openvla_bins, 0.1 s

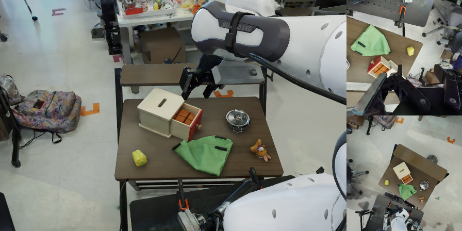R 61 -54 899, -33 63 70, -87 9 -49, 68. Camera 984, 0 -73 -69

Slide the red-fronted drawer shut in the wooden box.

137 127 146 131 123 120 77
